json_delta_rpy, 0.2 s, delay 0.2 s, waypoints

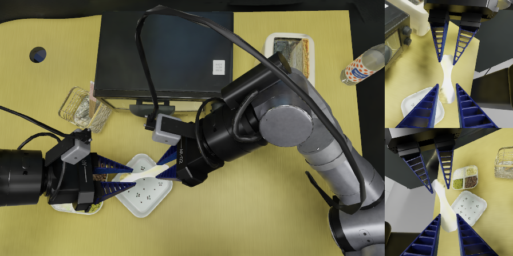R 318 96 288, -31 77 -55, 89 4 -44, 28. L 303 153 300, 4 -82 -57, -86 -32 40, 30. Camera 302 3 844, 18 5 -98, 1 -100 -5

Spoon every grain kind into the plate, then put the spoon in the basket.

{"right": {"position": {"x": 0.3, "y": 0.0, "z": 0.1}, "rotation": {"roll": -0.1, "pitch": -0.1, "yaw": 0.0}, "grip": 0.00}, "left": {"position": {"x": 0.9, "y": -9.1, "z": -5.0}, "rotation": {"roll": -0.2, "pitch": 0.0, "yaw": 0.1}, "grip": 0.30}}
